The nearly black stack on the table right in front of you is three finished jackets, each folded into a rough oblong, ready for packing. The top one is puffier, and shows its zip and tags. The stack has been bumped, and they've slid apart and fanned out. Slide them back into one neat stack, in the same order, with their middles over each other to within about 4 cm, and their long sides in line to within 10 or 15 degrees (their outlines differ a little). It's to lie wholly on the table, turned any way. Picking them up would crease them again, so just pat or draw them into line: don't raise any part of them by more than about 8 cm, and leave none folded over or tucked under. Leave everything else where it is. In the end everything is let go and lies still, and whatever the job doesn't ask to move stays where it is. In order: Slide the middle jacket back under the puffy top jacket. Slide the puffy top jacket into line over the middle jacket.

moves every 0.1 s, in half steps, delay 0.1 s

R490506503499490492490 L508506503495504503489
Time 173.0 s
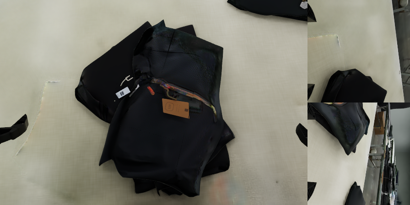C568 R610659304450527583586499552094e599686197 L392662307521559578597500474095e400664197

R477512503499482482490 L515510506491508505489
R481514503496484483491 L515510506493508505491
R480516501496484485485 L513510508493508505485
R477516503497480481488 L517512508491508507489
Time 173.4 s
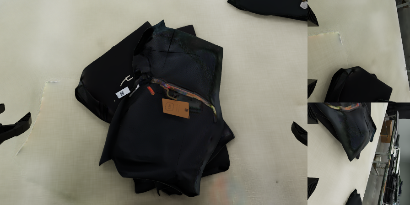C568 R606661305445532577579491560083e604684196 L394664308522563575595502470084e398661198

R479514503496484483492e540478489 L515508506491508505492
R481514503496484483486e540478491 L515510506491508505486
R478518501497480481489 L515512508491508507488
R482516501496484483492 L515510506493508505491
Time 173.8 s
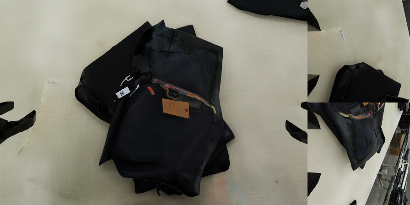C568 R602663305440541569569483570069e611680195 L397666309523568569593504465070e395657200

R479516503496484483486 L515510506491508505486
R475516503497480481488 L517512508491508507488e482466512
R480514501496482483491 L515508508493508505491
R481514503496482483486 L511508506493508505486
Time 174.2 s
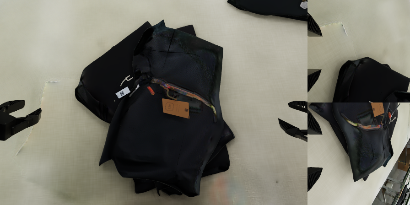C568 R598666306438550560557477579054e617676197 L400668311524573564591506459055e392652202

R477516503497480481488 L515512506491508507488
R481514503498484484492 L515510506491508505491
R481512503498484484486e533470509 L515508508491508505486
R477514503497480481488e540462514 L515510508491508507488
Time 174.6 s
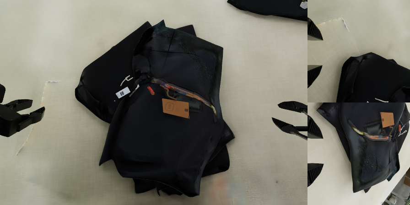C568 R594668307437559551544472585041e623671199 L403671312525578558588507454042e391647204

R482514501496484483491 L515508506493508505492
R480516501496484483486 L515508506491508505486
R477516503497480481489 L515510508491508507488
R481510503498482484492 L511508508493506505491
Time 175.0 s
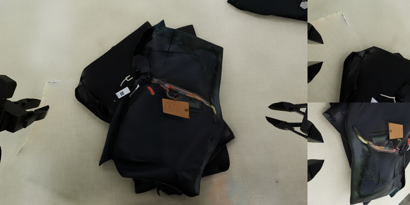C568 R589671307439568542529469591026e629665203 L406673313525582552585507448027e389643208

R481512503498484484486 L513508508493508505486e494472517
R477514505499480482488 L513510508491508507488e495468522
R481510503498482484492e529458524 L509506507493506507492
R481510503498484484486e529452526 L513508508493508505486
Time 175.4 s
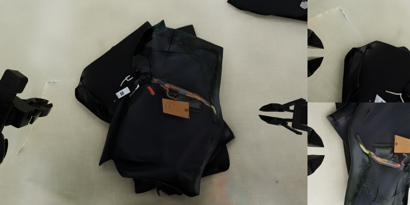C568 R585673308443575533512468594012e634659208 L409675315524586546582507443013e389638212

R477516503497480479488 L515510508491508507488
R480514501496482483494 L515508508491508505494
R483510504498484486500 L515508508493508505500
R481510505498482484500 L513508508493508507500
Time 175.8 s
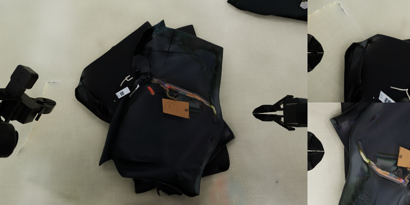C568 R581676308449583525497469595000e639650214 L412677316523589539579507438000e390636217

R481510505498484484500 L515508506493508505500
R483508504498486486500 L513506508493506505500
R484508502498486486500 L511508508493506505500
R485508504500486488500 L513508506494506503500
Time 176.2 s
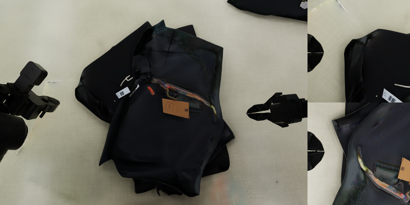C568 R578678309456588518483472594000e641643221 L414679317521592533575507434000e391634222

R487508504499488490500 L509506505495504503500
R490506503497490490500 L507504505495504503500
R490504503499490490500 L507504505495504503500
R491504505501490492500 L507504505497504504500
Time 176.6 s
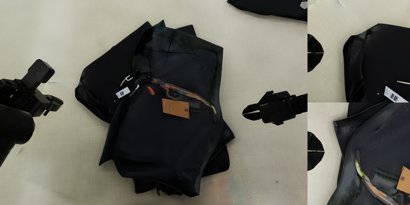C568 R575680309462592514473475593000e640640227 L416680318520594529573506432000e392633225

R490504503499492492500 L507504505498504502500
R492504503499494492500e497490520 L508504503496504501500
R490502503499494494500e498486518 L505502505495504503500
R495502503499494496500 L505502505
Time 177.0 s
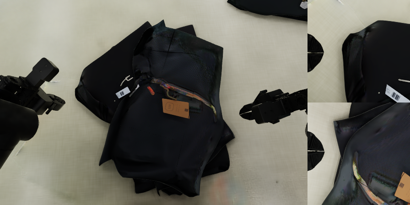C568 R573681309467594511466477591000e639640230 L418681318519595526571505430000e393632227

R495502503501494496500 L506502503
R494504503501494494500 L506502503498504502500
R492504501499494494500 L506504503e503488508
R490504503499492494500e496490518 L505504505497504504500
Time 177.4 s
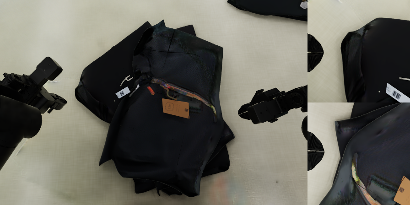C568 R572682310470595509462479590000e638640233 L419682319519595524569505428000e394632229

R492502503501492494500e498486518 L503502505
R495502503501494492500 L506502503496502501500
R494504503499494492500 L506504503496504501500
R492502501499494496500 L503502505
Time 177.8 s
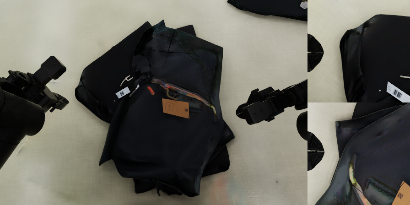C568 R571683310474596508456482588000e637639236 L420682319517596521568504427000e395630230

R496500501e501488506
Re504484503
hold
hold
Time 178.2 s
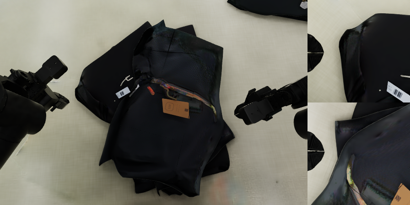C568 R570683310475597507454482587000e636638238 L420683320517596521567504426000e395630231

hold
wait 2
R500510500498500500500 L500512500
R500518500494498499500 L500524500498500502500
R498524500492496499500 L502532500
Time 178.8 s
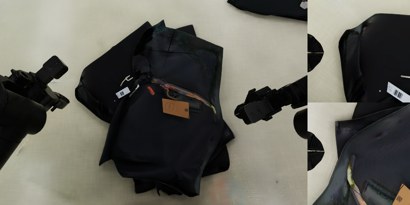C568 R570684310476597505454484587000e636638238 L420684320517596521567504426000e395630231

R498518502 L502526500496500499500
R498518502496498499500e499490508 L500526500
R498520500494498499500e499488510 L500528500
R502522500492498499500 L502532500496500499500
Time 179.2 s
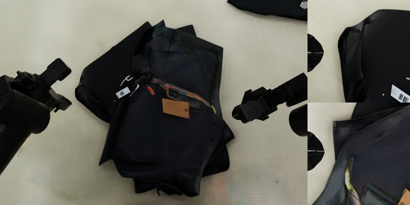C568 R570688310476597501453488587000e635639240 L420689320517597519567503426000e396632232

R498518500 L502524500
R496518499496498499500 L500526500
R498520498494496499500 L498530500498500502500
R498524498492496499500e494496511 L500532498
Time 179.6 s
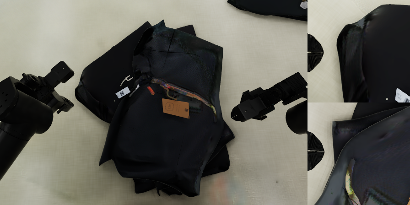C568 R570692310477597497452491587000e634640241 L420694321517597517567502426000e397634233

R498518502e496490512 L502524500
R492516497 L505522505
R487518492 L512522512
R487514490 L511518508
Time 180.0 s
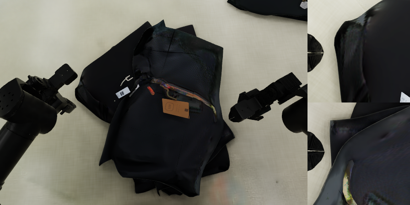C568 R569696310477597494451494587000e633639243 L421699321516597517567502426000e398636234

R487510490 L509510505
R487508492 L509504509
R488506488 L509502511500502500500
R488504484498500502500e504488501 L505500511
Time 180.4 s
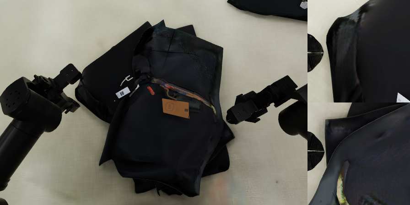C568 R567697309477597494451494587000e633640242 L423701323517597516566501425000e400638236

R491504477496504501500e511482493 L505500519500506502500
R498502471496508499500 L509500525502508502500
R497500475 L507500521502506502500
R496502473498504500500 L507500521502508502500
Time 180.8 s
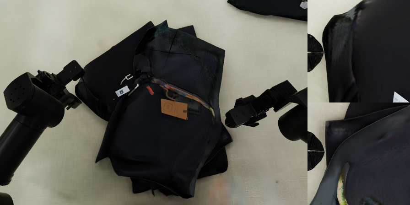C568 R566698305476597493455495589000e635638241 L424701327516597516563503423000e402637239

R496502471498508500500 L511500526504510503500
R495502467498508500500 L512500528504510503500
R494500469496506499500 L511500526502510502500
R492500469496506499500 L513498526502508502500
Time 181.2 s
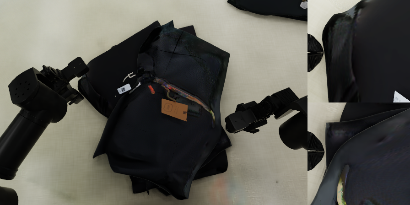C568 R566698300477597494460496592000e637636238 L426701332515597517558505419000e405637242

R494502469498508500500 L513498526502508502500
R492502469498508500500 L514498526504510503500
R492502469496506499500 L513498526504510503500
R492502471496506501500 L513496526502508502500
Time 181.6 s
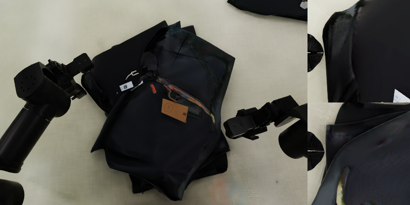C568 R565698295477597494466498594000e638635236 L428701337514597518553508415000e408636245

R492502471498508500500 L514494526502508502500
R492502471498506500500 L516492527504510503500
R490500470498506500500 L515492524504510503500
R495500481 L510494516502506502500
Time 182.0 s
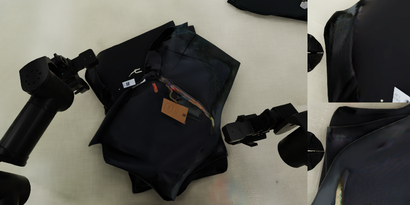C568 R564698290477597494472499596000e639634235 L431700343513597519547511412000e412635249

R493500481498504500500 L512494516500506502500
R491502479496506499500 L515494522502508502500
R489502474496506501500 L516492527504508503500
R488502472498506502500 L517492525502508502500
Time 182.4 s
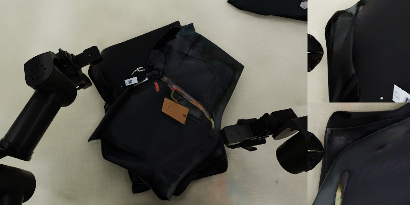C568 R563698286477597494477500597000e639634235 L433699346512597519542512410000e415634252

R493502479 L512494518502506502500
R491500481498504500500 L512496516502506502500
R491500481496506499500 L514500518502506502500
R489500478498504500500 L517500521502508500500
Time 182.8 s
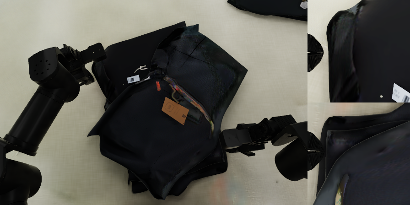C568 R562698283477597494482502598000e639634234 L435699350511597520538514408000e419633254

R489500480498504500500 L516500518502508500500
R488502482498504502500 L512500518502506502500
R490502484 L510498514
R492500485498502500500 L510498512502504500500
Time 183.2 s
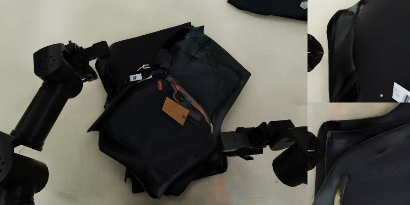C568 R560698280476597494485502599000e638636235 L438699354511597520533515407000e422633257

R494500487498504500500 L510500512502504500500
R491500489 L510500512502504502500
R491500489500502500500 L510498512
R491500489 L510498512502504500500
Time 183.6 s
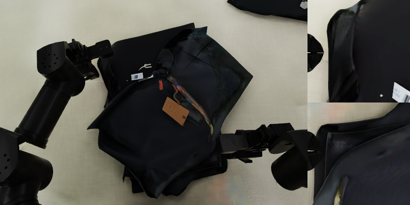C568 R559698278477597494488503599000e638636235 L439699356511597520531516406000e425632258

R491500491498500502500 L509500509
R493500493498502502500 L507500509502504500500
R495500493 L509500509
R493500491 L509498509
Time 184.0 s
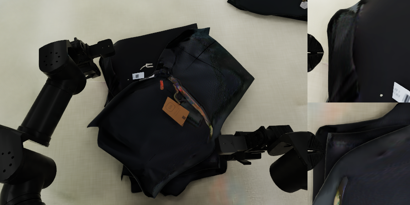C568 R559698277476597494490504599000e638637236 L441699358511597521528517406000e427632260

R495500491500502500500 L507498505502502500500
R495500493 L507498505
R493502493 L507500507500504500500
R493502491500502500500 L507500509
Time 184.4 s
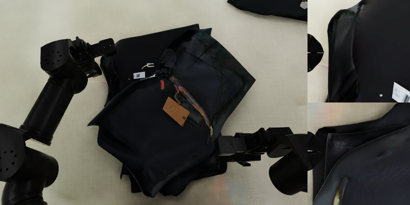C568 R558698276476597494492504600000e637638236 L442699359511597521527518405000e428632260

R493500491 L507500507502502502500
R493498493 L509500507502504502500
R493498495498500502500 L509500507
R494498497 L505498505
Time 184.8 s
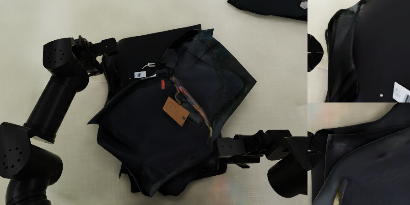C568 R557698274477597494493505600000e637638236 L443699360510597522525519405000e431631261

hold
hold
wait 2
R509498505500502500500 L497494492500504500500
R518496513502504500500 L492488485498510500500
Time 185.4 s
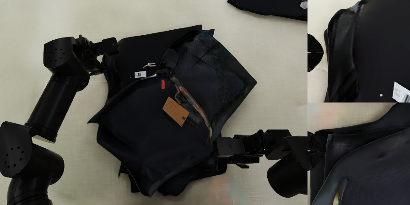C568 R557698274476597493493505600000e637638236 L443698360510597522524519405000e431631261

R526496518502506500500 L485488480498512502500
R526496516500506500500 L480486481498510502500
R528496516500506498500 L483486479498510502500
R519498511 L488492488500506502500
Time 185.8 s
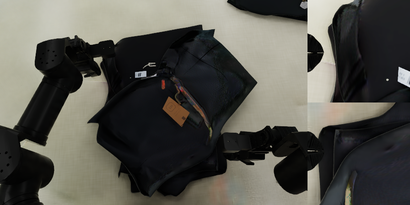C568 R561697277475597495497504600000e639636234 L441695357512597519516517403000e426630259

R512498514500506500500 L494496485498512502500
R513500520500510502500 L501496476495520503500
R515500524500510500500 L495496475495520503500
R515500524500510500500 L497496477495520503500
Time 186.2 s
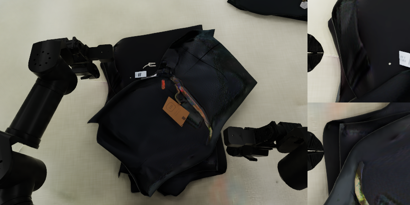C568 R564696280475597496502504600000e639635233 L441694353512598516505515401000e422630257

R514498526500510500500 L497496475495522503500
R515498524500510500500 L497496475495520503500
R513498524502510500500 L497496475495520503500
R514498528502512500500 L497496475495522503500
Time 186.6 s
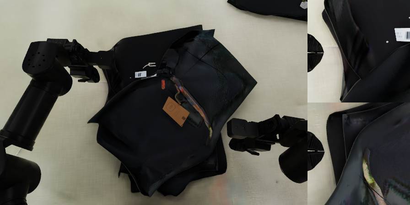C568 R567696285474597498508504600000e639636233 L442693348513599511489512401000e419629256

R513500524500510500500 L497496477497520504500
R513498524500510500500 L497496475497520504500
R514496526500512500500 L498496473495522503500
R515498524500510500500 L497496475495520503500
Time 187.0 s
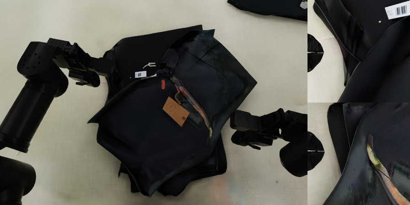C568 R569696290474597500516504599000e639636234 L442692342512599506472509404000e417628255

R513498524502508500500 L497496479495518503500
R511496524502508500500 L497496479496518501500
R511496522502508500500 L497496481496516501500
R510498518500508500500 L496498483498514502500
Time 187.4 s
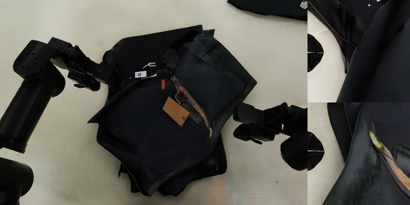C568 R571695294474596502521504598000e638637235 L443691338511599501458506409000e416627254

R510500516500508500500 L498498486498512502500
R508500515500506500500 L496498483498510502500
R508498515502506500500 L498498486498510502500
R508498513 L498498488498510502500
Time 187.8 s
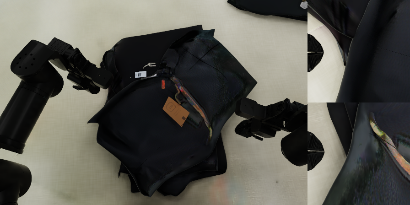C568 R573695298474596504526504596000e637637236 L443691335510600499450504413000e416627254

R507500511500504500500 L497498490498508502500e500484502
R507502509498504500500 L497498492498508502500e500484502
R505500507500504500500 L493498493497506504500
R505500509 L497500494498504502500
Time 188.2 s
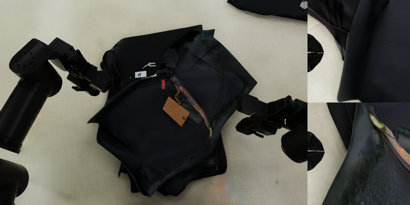C568 R574694300473596504529504596000e637638236 L443690333508600497444502417000e415625254

R505500509500504500500 L499500492498506500500
R505500509 L497500492498508500500
R507498509500504500500 L497498492498506502500
R507500509 L499498492498506502500
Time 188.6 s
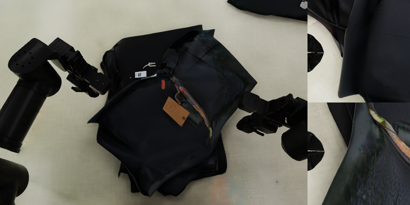C568 R575694301473596505531504595000e637638237 L443690331508600495440501420000e415625254

R507500509500504500500 L501498492500508500500e496484499
R505498509502504500500 L499500492500506502500e496482499
R505498509502504500500 L491498491497506504500
R505500507 L497498492498506502500
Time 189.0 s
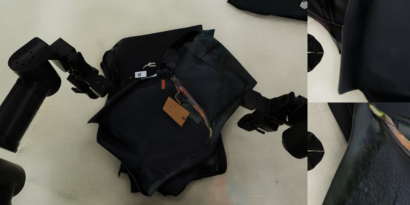C568 R575694303473596506533503594000e637638237 L444690330507600494436500423000e415623254

R504502503 L497500495
hold
L496502499
L496502499
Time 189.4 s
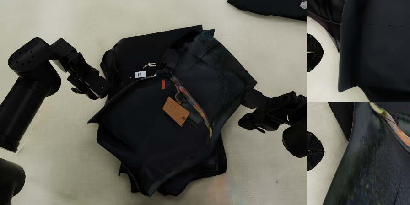C568 R576694304473596506534503594000e636638237 L444689329506600493434499424000e415622254

L496502499
L496500499
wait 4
R493502509500502500500 L507502491500502498500
R485502520 L516506484500506498500
R479502521 L523508481500508498500
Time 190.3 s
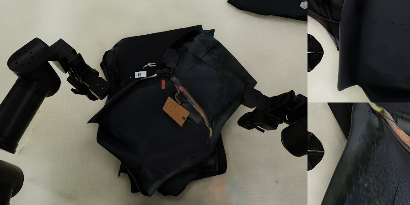C568 R575694305473596507534503594000e636639238 L444690328506600493434499425000e414622254

R486500514 L518506486
R492500511 L510502489
R494500511 L507502491498498498500
R495500520502496500500 L502502484498494498500
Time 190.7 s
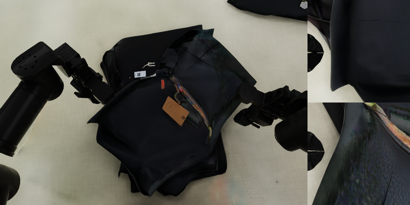C568 R573694308473596506534503594000e633640242 L447690325507600493432499427000e412622252

R496500526502494498500 L499502478498490498500e474486480
R500500526502494498500 L499500476498490498500e474484480
R498500528504494499500 L499500476498492500500
R500500530505494497500 L501500476498492498500
